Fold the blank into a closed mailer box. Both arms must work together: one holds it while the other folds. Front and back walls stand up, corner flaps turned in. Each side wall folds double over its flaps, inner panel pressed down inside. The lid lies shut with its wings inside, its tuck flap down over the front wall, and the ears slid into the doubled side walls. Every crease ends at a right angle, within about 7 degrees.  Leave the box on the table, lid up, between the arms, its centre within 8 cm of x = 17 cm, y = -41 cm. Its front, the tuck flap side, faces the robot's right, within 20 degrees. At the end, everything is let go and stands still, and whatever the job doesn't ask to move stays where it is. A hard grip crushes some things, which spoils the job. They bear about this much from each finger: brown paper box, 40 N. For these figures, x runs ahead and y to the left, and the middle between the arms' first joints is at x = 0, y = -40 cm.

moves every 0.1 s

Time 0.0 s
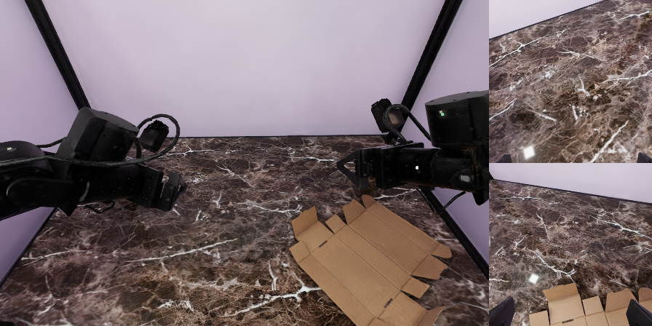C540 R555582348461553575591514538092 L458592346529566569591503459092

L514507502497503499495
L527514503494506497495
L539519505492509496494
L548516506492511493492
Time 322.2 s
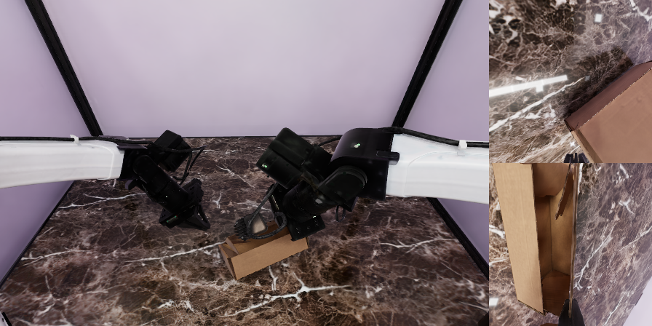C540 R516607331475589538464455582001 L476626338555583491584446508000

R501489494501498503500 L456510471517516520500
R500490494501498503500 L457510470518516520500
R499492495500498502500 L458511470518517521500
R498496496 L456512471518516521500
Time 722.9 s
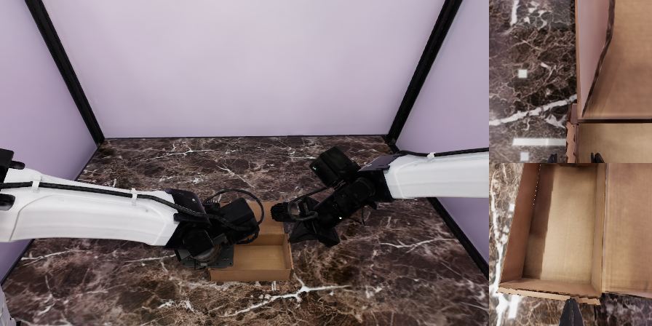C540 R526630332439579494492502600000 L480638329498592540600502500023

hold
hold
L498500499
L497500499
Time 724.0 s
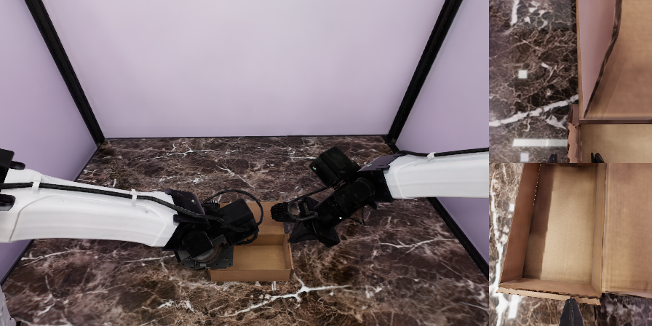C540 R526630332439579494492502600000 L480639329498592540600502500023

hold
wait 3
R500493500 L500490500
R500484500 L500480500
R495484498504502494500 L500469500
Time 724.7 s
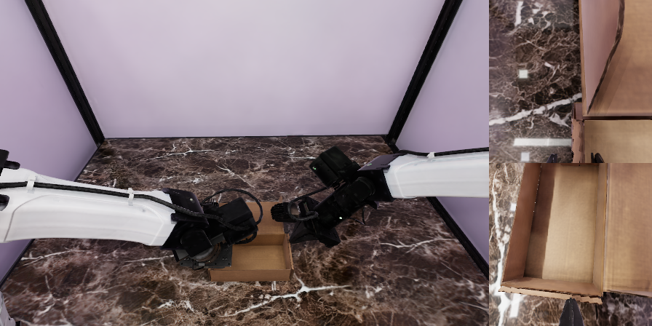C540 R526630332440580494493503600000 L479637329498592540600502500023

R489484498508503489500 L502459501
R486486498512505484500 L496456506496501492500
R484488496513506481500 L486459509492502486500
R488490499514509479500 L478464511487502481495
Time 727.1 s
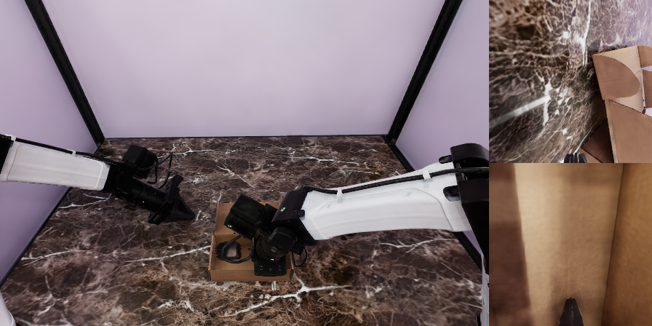C540 R509643329487594532500468595000 L466636355576565503565424502000

R503507501503501498500 L516505497499504490500
R503507501503501498500 L516508496497504492500
R503507501503501497500 L515508496496504493500
R503507500502501498500 L517508495496504493500
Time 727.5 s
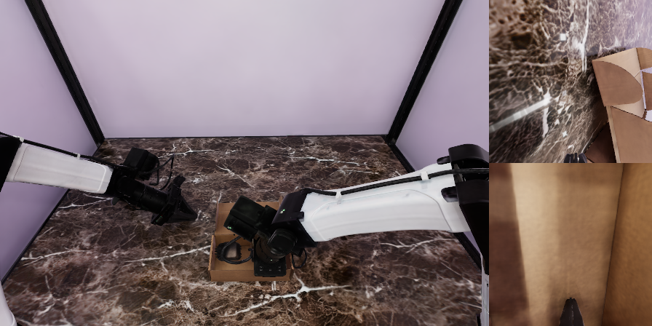C540 R509643329487593533500466594000 L467638356577563504563423500000

R503507500 L516507495496504493500
R503506500 L514504495496503493500
R503506500 L512503495496503493500
R503507500 L511502494496503493500
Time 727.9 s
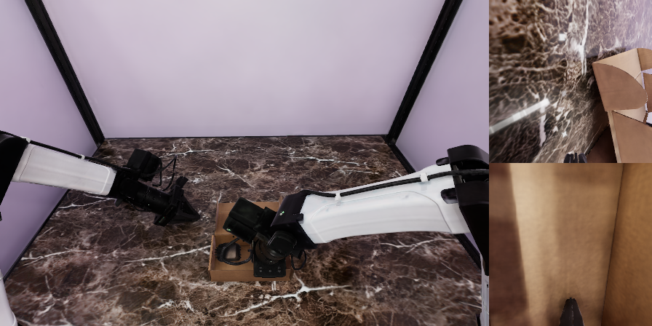C540 R509643329488593535500465594000 L468639356578563504563422499000

R503506499 L510502494495503494500
R503506499 L510503492495504494500
R503506499 L510503492495504494500
R503506499 L509502493496503494500
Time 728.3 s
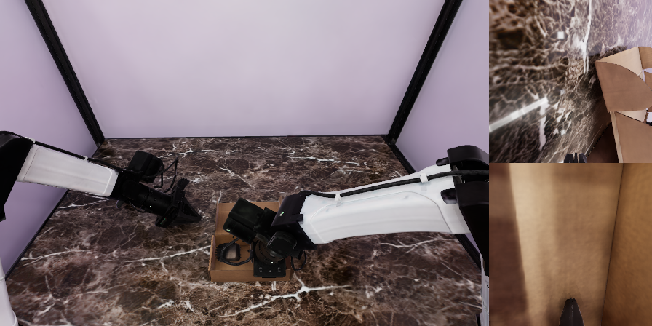C540 R509643329488593535500465594000 L469641355579562502562421501000

R503506499 L507498496497503495500
R503506499 L504495498499502496500
R503506499 L502496499
R503506499 L501498501
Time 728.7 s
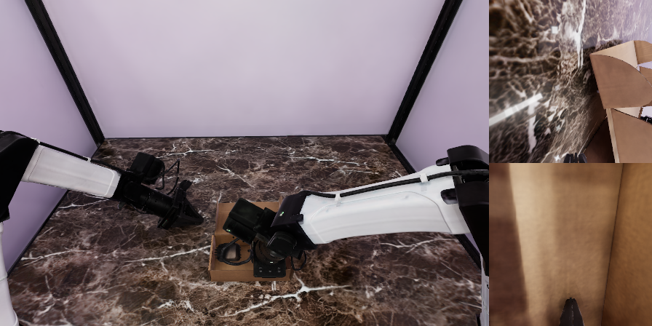C540 R509643329488593535500465594000 L471640354581558499558419501000

R503506499
R503506499 L500499502
R503506500 L499499502
R503506499 L499499502
R503506499 L500499502
R503506499 L500499502
R503506499 L500499502
R503506499 L500499502
R503506499 L499499502
R503506499 L509501504
R503506499 L519503506
R503506499 L527506505
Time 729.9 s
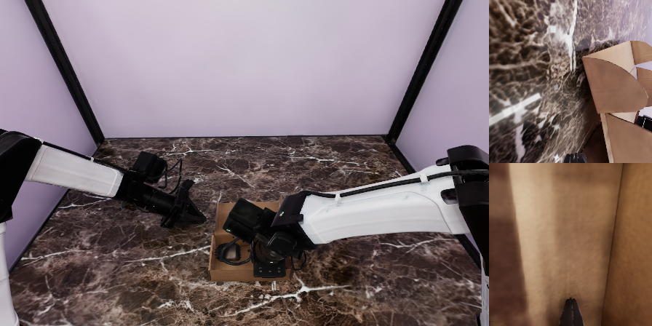C540 R509643329488593535500465594000 L474640355582557498557418501000

R503506499 L528509504
R503506499 L522507504
R503506499 L517504506
R503506499 L510499508502497501500
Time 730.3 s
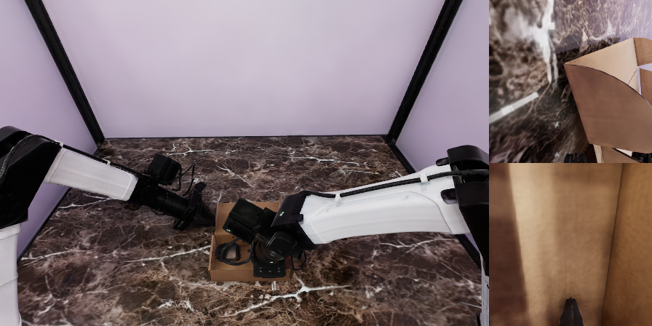C540 R509643329488593535500465594000 L481641354582557496557418501000

R503506499 L506496508502498501500
R503506499 L502494507
R503506499 L501492506
R503506499 L500491504
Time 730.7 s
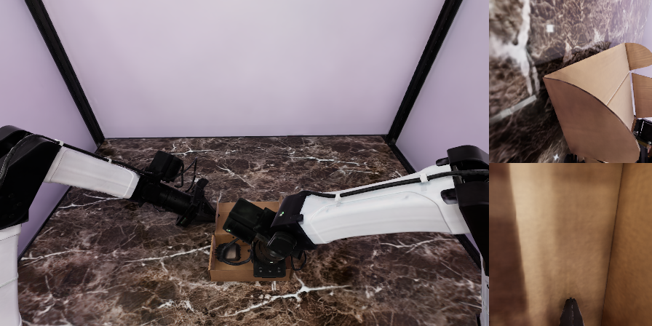C540 R509643330488593535500465594000 L483640355582557497557418500000

R503506499 L499488503500498503500
R503506499 L500484502
R503506499 L501481502
R503506499 L501478500
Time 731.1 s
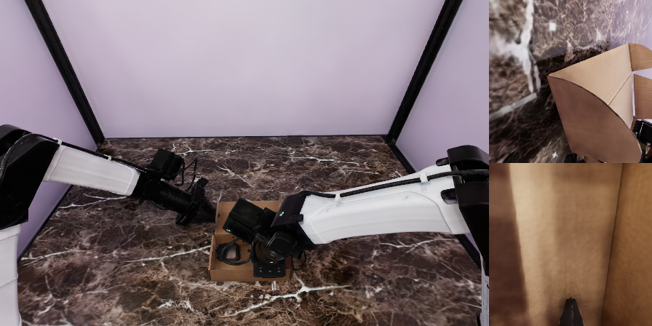C540 R509643330488593535500465593000 L482639355581558496558419503000

R503506499 L502474500503499500500
R503506499 L502472498503500500500
R503506499 L503472496503500500500
R503506499 L503473493503500500500
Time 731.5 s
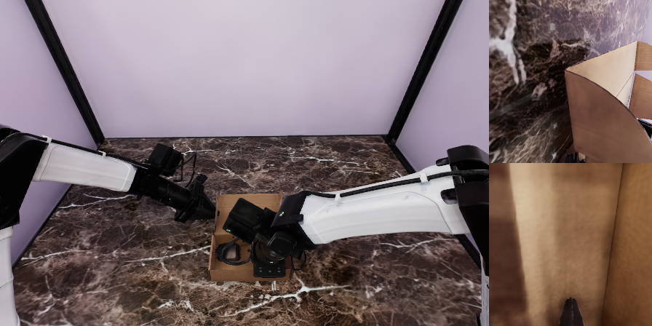C540 R509643330488593535500464593000 L482635355581559497559419503000

R503506499 L503474490503500500500
R503506499 L502475489
R503506499 L501478486
R503506499 L500482484
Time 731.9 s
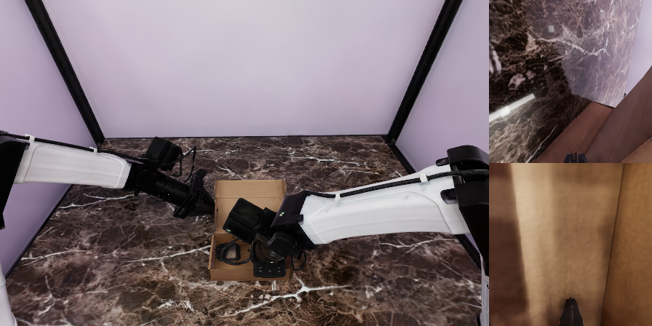C540 R509643330488593536501464593000 L483628354581558498558419501000

R503506498 L499487482
R503506498 L499491481
R502506497 L498494481
R502506497 L498496484
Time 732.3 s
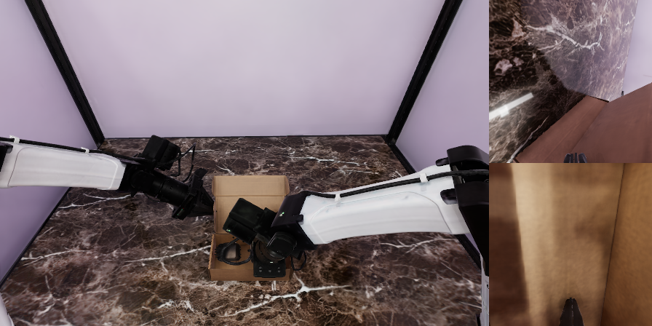C540 R509643330488593536501464593000 L484626351582558498558418500000

R502506497 L498496485
R502506497 L498497485
R502506497 L498497487
R502506497 L498498489
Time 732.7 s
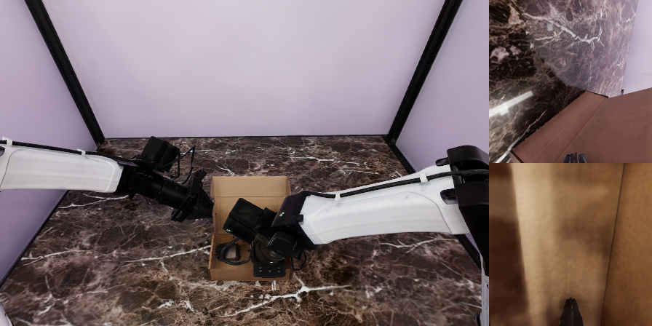C540 R509643330488593536501464593000 L484625348581558498558418501000

R502506497 L498498492
R502506497 L497499493
R502506497 L497499493
R502506497 L498499493
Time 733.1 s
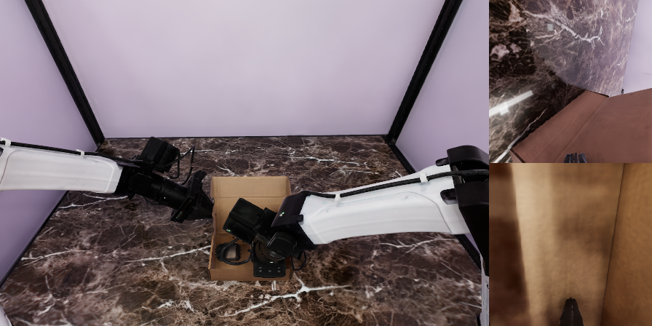C540 R509643330488593536501464593000 L483625348581558498558419501000

R502506497 L498498494
R502506497 L499498497
R502506497
R502506497
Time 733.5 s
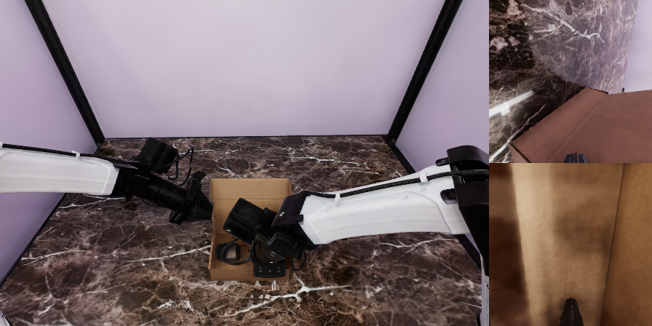C540 R509643330488593536501464593000 L483624346581559498559419500000

R502506497
R502506497
R502506497
R502506497 L500500499
R502506497 L500500497
R502506497 L500499495
R502506497 L500498494
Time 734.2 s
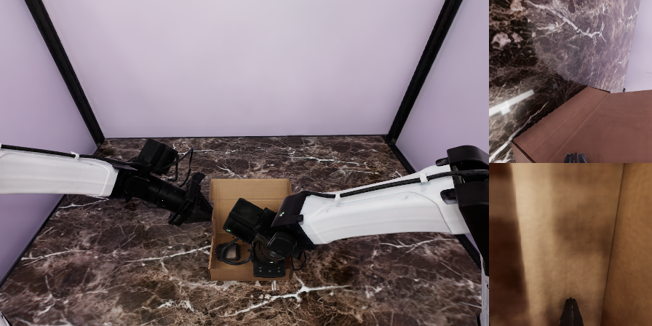C540 R509643330488593536501464593000 L483625345581559498559419501000

R502506497 L501497495
R502506497 L501498495
R502502498 L501498497
R501498497 L502498498
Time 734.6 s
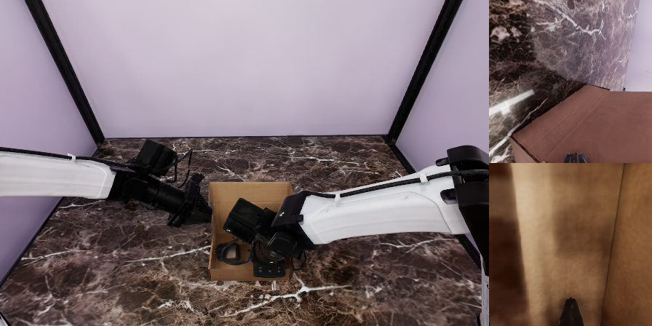C540 R509643330488593536501464593000 L483624344581559498559419501000

R502490493 L502499499
R502483488 L502499499
R502470485499500499500 L502499499
R502456481500500498500 L502499499
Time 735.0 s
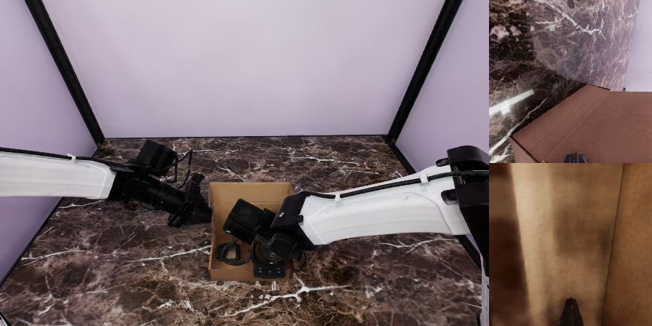C540 R510643328490593535501465594000 L483624344581559498559419501000

R500444474504499499500
R496433475510499502500
R496434481513500505500
R494444477517501505500
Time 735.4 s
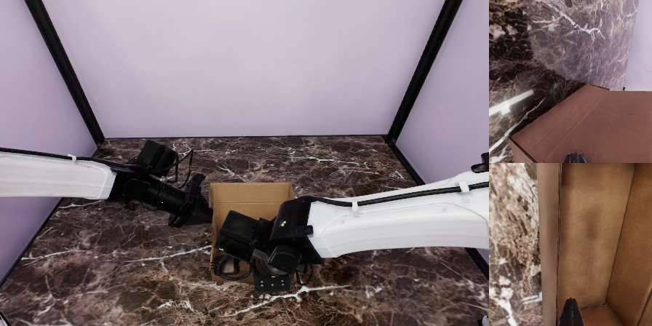C540 R509634319491592539497461592000 L483624344581559498559419500000

R494456475520502504500
R494465474520503504500
R492475480520503504500
R493483492519504504500
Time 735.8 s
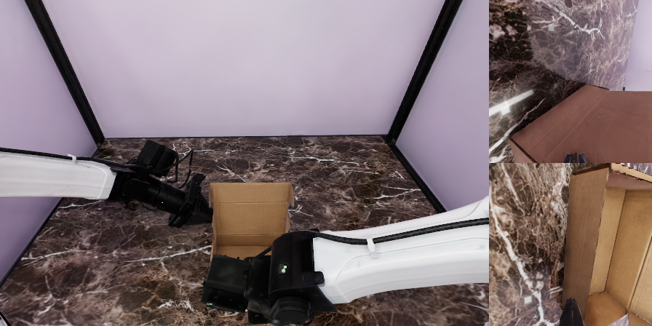C540 R505629309489585552495447585000 L483624344581559498559419500000

R493488500518505503500
R492493503516504503500
R493494502512503502500
R493491504511502504500
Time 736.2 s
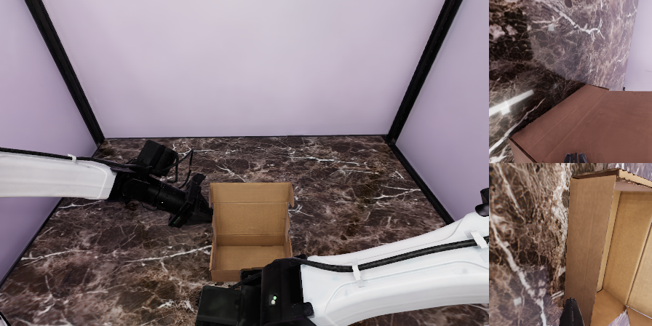C540 R504632308491578561496438578000 L483624344581559498559419500000

R493489506510502504500
R493491507510501504500
R493494506509501503500
R493495505509500503500
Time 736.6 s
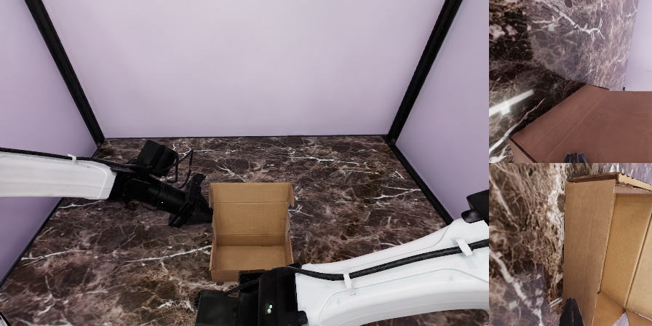C540 R503633309491575566498434575000 L483624344581559498559419500000

R493492504508500503500
R494489504507500503500
R495486503506500503500
R496485503505500502500
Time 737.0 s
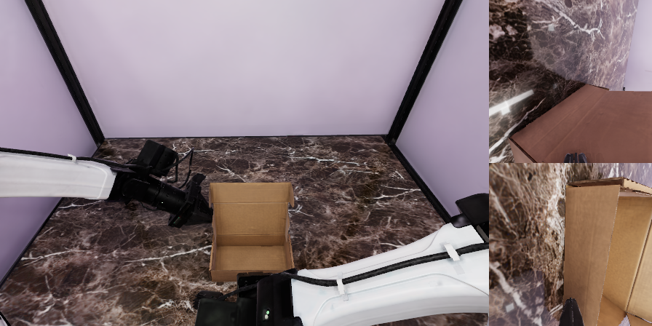C540 R502635309490573568498432573000 L483624344581559498559419500000

R497486502505500502500
R497486502504500502500
R497487501504500502500
R497489501
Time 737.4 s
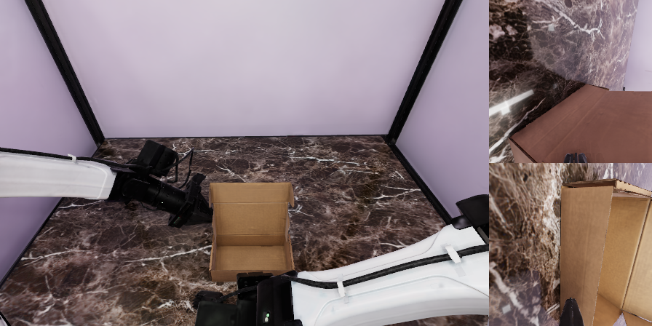C540 R502634310490571570498429571000 L483624344581559498559419500000

R498490502
R498491501
R498492501
R497493500
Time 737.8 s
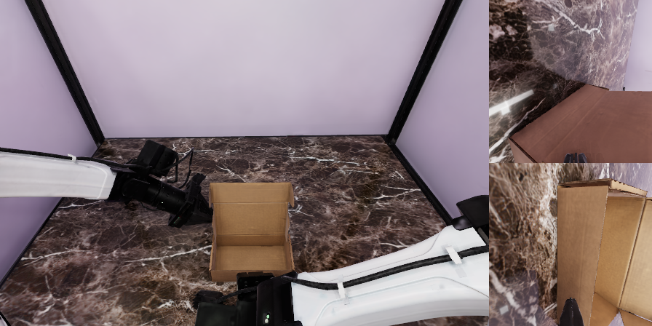C540 R502633310490570571498428570000 L483624344581559498559419500000

R497493500
R498493500
R499495500
R501498500
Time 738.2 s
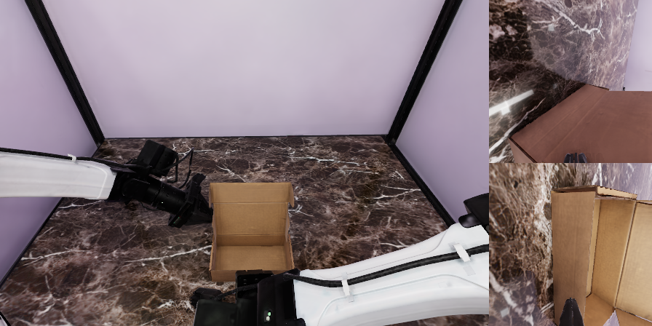C540 R501631310489569571500428570000 L483624344581559498559419500000

hold
R501502500
R501502500
R501502500
R500502500
R500502500
R500502500
R500502500
R500502500
R486505500502500499500
R471508501505500499500
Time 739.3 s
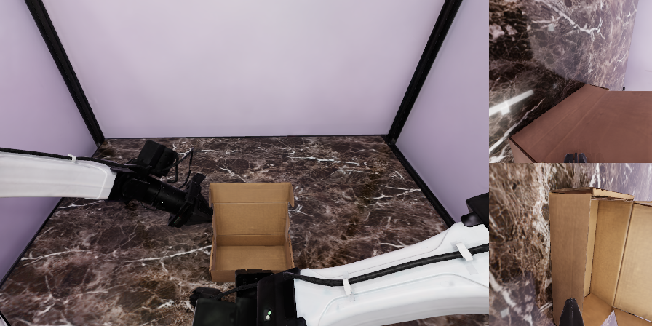C540 R499630310488569571500428569000 L483624344581559498559419500000

R472509501505500499500
R473517504505500497500
R477519507505500496500
R479513510504501497500
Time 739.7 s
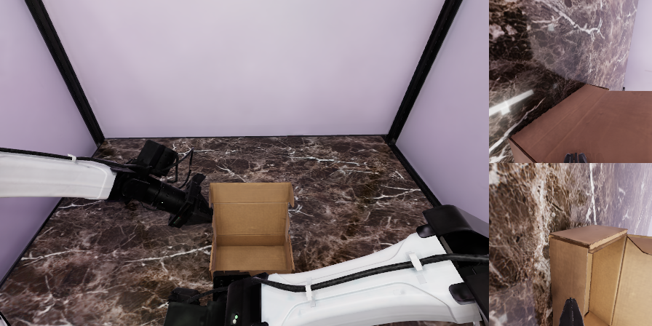C540 R489632311487567573502426567000 L483624344581559498559419500000

R487512511504500497500
R498510510503500496500
R502509509503500496500
R501509508502500496500 L499500498
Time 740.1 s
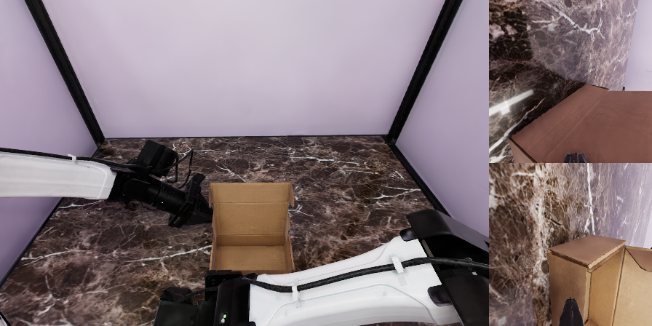C540 R487632312487566574502425567000 L483624344581559498559419500000

R501509507502500496500 L499500495
R500509505502499496500 L499499492
R500509505502499496500 L500498491
R500509505502499497500 L501498491
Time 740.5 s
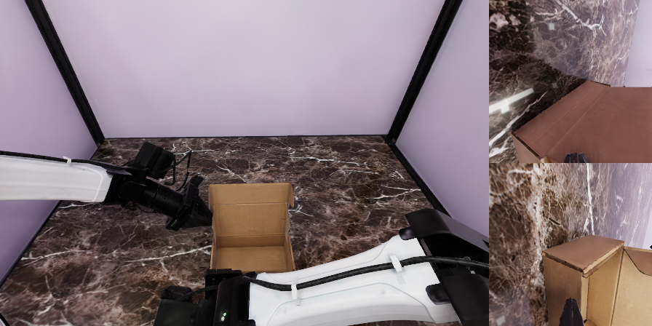C540 R487633313488566574501425566000 L482624342581559498559419501000

R500509504502500497500 L503499491
R500506503 L503500492
R500502501 L503501493
R499499501 L502501499
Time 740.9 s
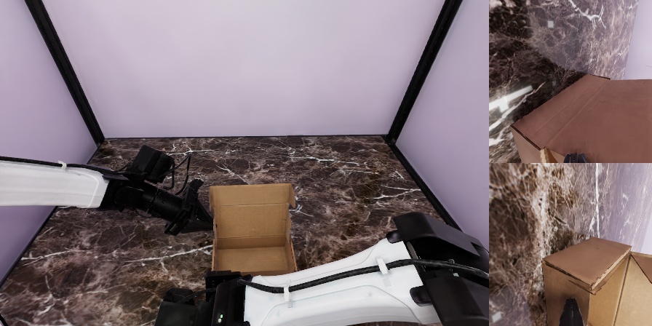C540 R488635313490565575498424565000 L482624338581558497558419501000

R499497500 L502501504
R499498500 L503499513499505502500
R499498500 L504498520495512504500
L509493521492518505500
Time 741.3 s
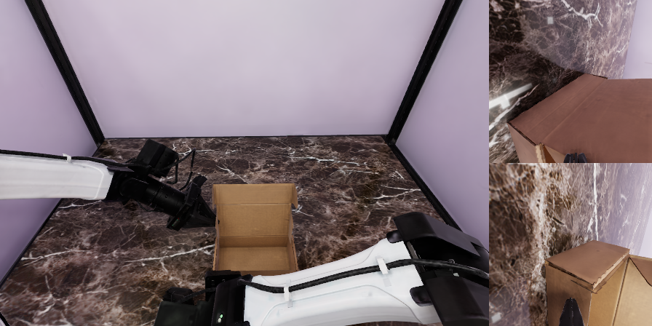C540 R488635314489565576498424565000 L485621342581559492559419499000

L510494515490522507500
L507497497487522509500
L505498486486522509500
L502499481486519508500
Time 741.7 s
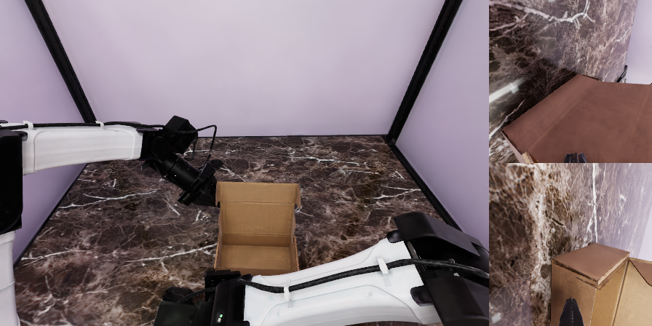C540 R487635314489565576499424565000 L489617348575561475562422493000

L499503480488514507500
L500503479489512506500
L501502480490511505500
L504499485492511504500
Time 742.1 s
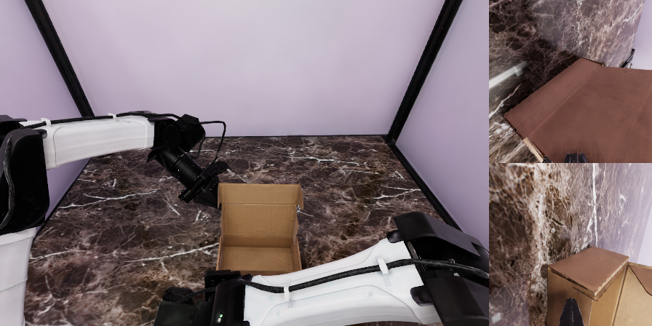C540 R487635314489565576499424565000 L489615345569563464564424492000

L505499487492511503500
L504500486492511504500
L503500487492510504500
L501503487493507503500
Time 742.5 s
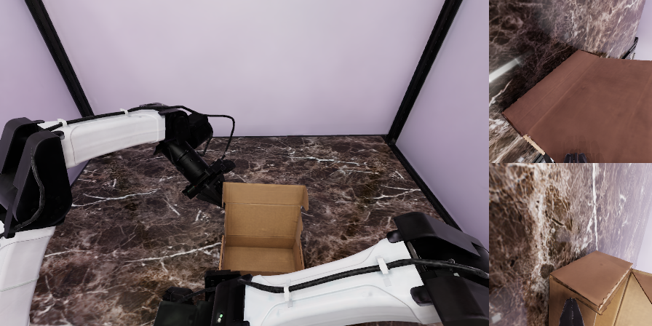C540 R487635314489565576499424565000 L491614344565563457565425489000

L500504489493505503500
L499505490494503502500
L500505493495503501500
L501505494496503501500
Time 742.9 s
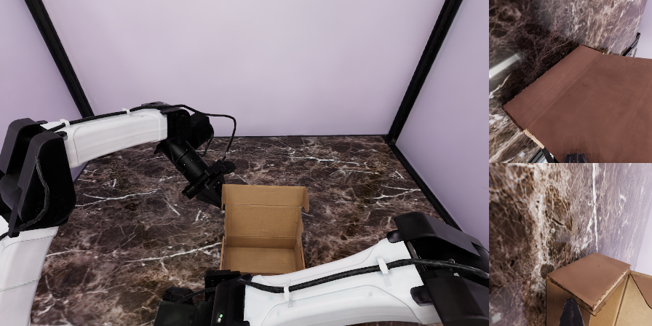C540 R487635314489565576499424565000 L490613343564563455566425489000

L501505494496503501500
L502505495497502501500
L501503496
L501500498
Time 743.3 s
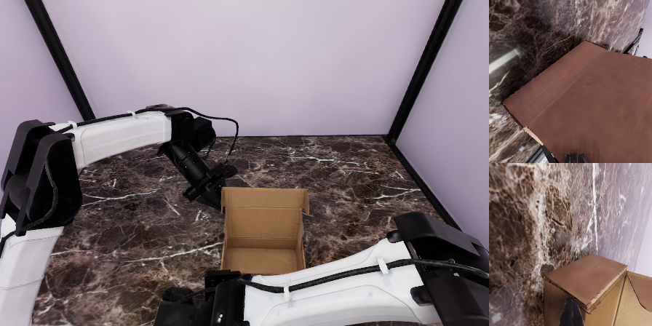C540 R487635314489565576499424565000 L491615342562562452566426490000

hold
hold
hold
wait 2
R500500497500503500500
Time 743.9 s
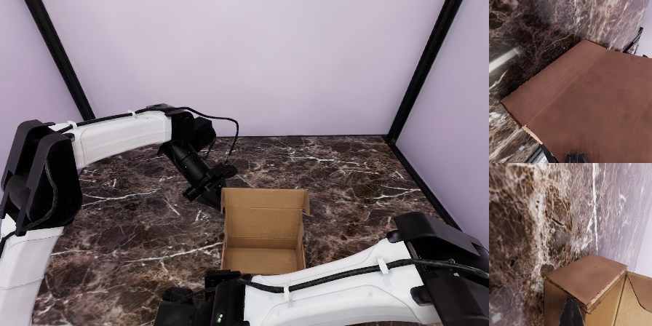C540 R487635314489565576499424565000 L491614341562562451566426490000

R500500494500506500500
R509501494500506500500 L503502501500504500500
R522507495500505498500 L507503502500508500500
R526513498500502496500 L507503500500508500500
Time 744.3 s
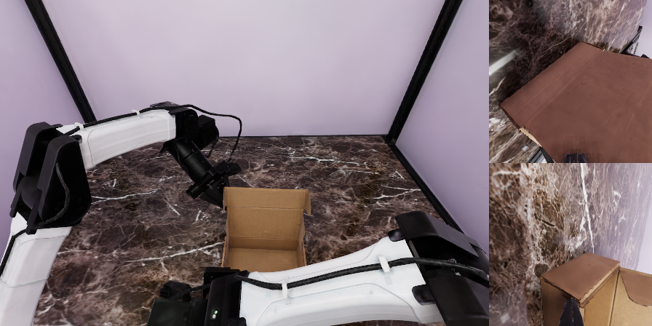C540 R489634314492565575504425566000 L493614343561562450564425486000

R522509500501501496500 L504504494499506501500
R510497501 L498501488498503502500
R502491502501500503500 L497497489
R502492502501500503500 L496496490
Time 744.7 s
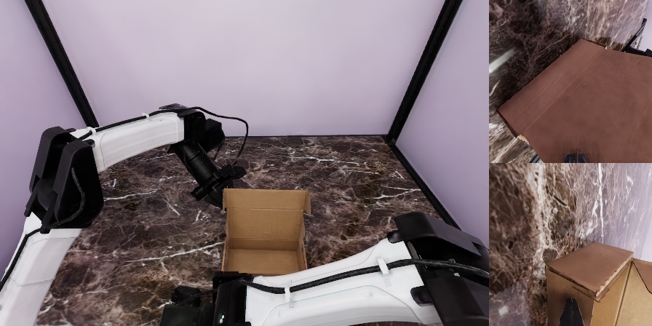C540 R492636313494565575502425566000 L494616342559561447565425485000

R503495501 L496496489500499501500
R503497500 L496492488501497500500
R504497500 L497487488502496499500
R504497500 L498484487503494498500
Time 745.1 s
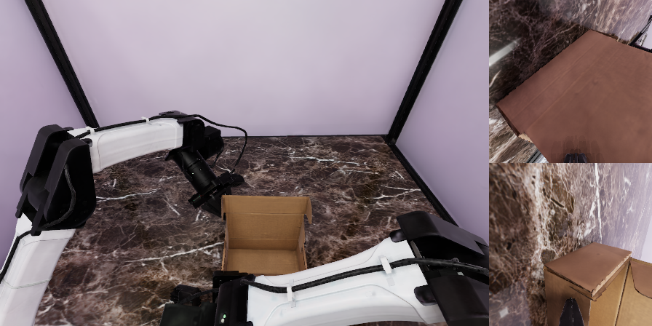C540 R492636313493565575503425566000 L493618338558561446566426488000

R503497500 L500484488503493498500
R502497500 L500488487503490498500
R500498500 L501490488503489498500
L501493489504487499500
